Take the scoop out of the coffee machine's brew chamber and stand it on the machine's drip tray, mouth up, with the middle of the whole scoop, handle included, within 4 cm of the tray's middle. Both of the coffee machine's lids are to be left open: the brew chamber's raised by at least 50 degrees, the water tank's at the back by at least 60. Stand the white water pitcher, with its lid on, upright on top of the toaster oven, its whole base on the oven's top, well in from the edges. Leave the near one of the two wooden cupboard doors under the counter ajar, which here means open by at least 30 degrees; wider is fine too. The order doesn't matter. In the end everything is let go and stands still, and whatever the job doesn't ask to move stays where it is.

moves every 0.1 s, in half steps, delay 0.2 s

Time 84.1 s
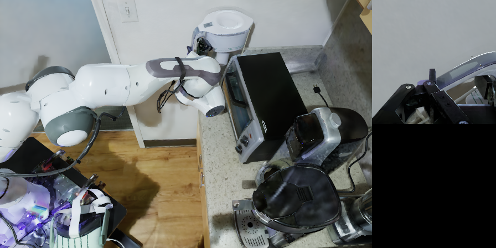C558 R505672464481499598558419511055e418628348

R498418500
R500414500
R500416500
R502420500
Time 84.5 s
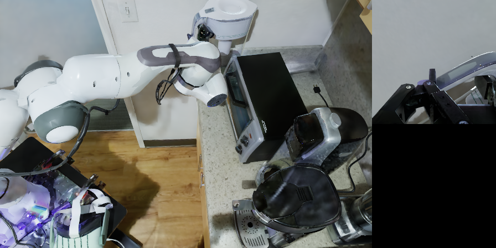C558 R505655464480499598558419511055e415622347

R502418500
R502416500
R502416500
R515432493
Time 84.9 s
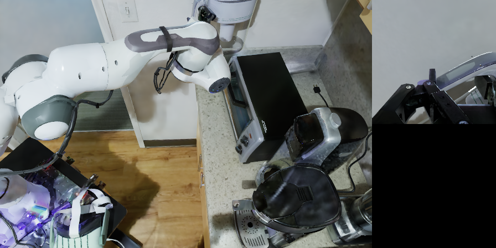C558 R505637464480499598558419511055e412617346

R525446488500504500500
R536470481500518502500
R538482480500528502500
R538494476500532500500
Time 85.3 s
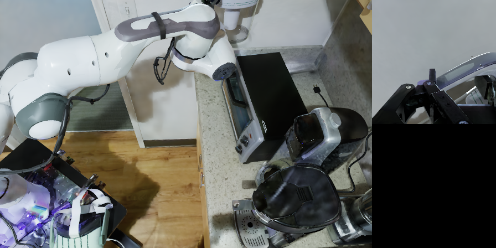C558 R510626461488499599559420507055e409613345

R543496474502530498500
R553504469502532500500
R551506469500532500500
R549502469500532498500
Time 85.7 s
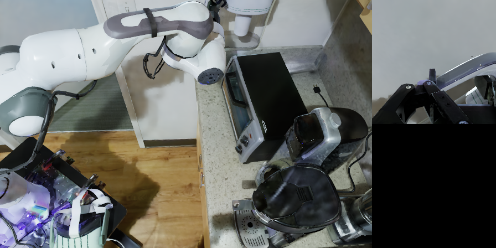C558 R520627455511499599559420493055e405607343

R549498471500532498500
R551502471500530500500
R551504469500530500500
R551502469500532498500
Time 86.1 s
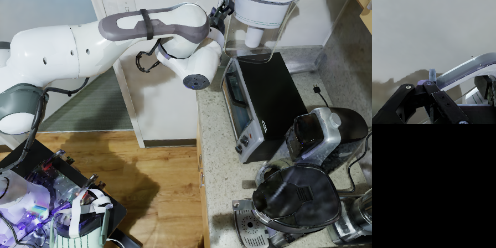C558 R531627449533499594556420479055e403605343

R551500469498532498500
R551500471498532498500
R553498469500530498500
R555502467500532498500
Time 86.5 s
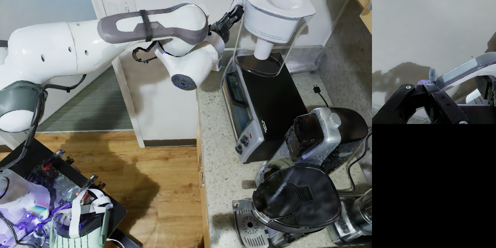C558 R539628443552500586551420469055e403606344

R555504467498532498500
R551502471498532498500
R549502475498530498500
R538510478498522498500
